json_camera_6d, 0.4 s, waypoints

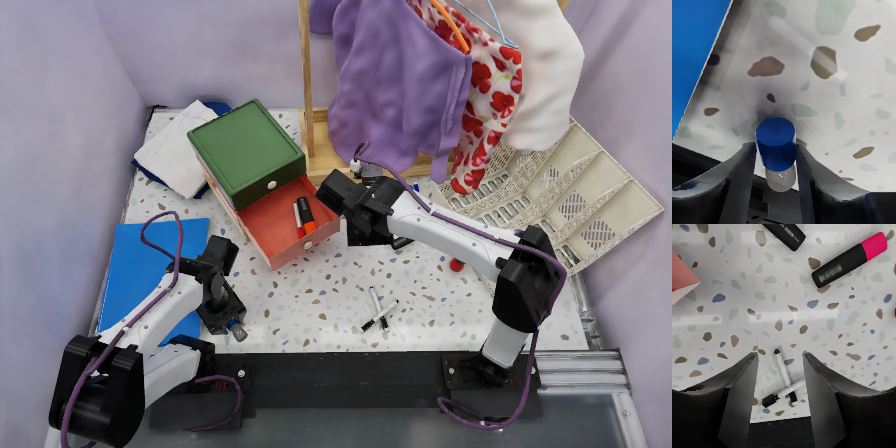R 75 27 925, 11 -1 99, 99 -6 -11, 40. L -236 221 963, -8 41 91, 79 -53 31, 33. Camera 973, 1 -48 -88
{"right": {"position": [0.075, 0.027, 0.925], "rotation": [-0.058, -0.998, -0.002, 0.992, -0.058, -0.109], "gripper": 0.040}, "left": {"position": [-0.236, 0.221, 0.963], "rotation": [-0.608, -0.741, 0.285, 0.790, -0.529, 0.308], "gripper": 0.033}}

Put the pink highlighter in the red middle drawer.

{"right": {"position": [0.109, 0.001, 0.954], "rotation": [0.317, -0.925, -0.207, 0.913, 0.357, -0.196], "gripper": 0.041}, "left": {"position": [-0.235, 0.218, 0.965], "rotation": [-0.608, -0.743, 0.280, 0.790, -0.531, 0.305], "gripper": 0.000}}
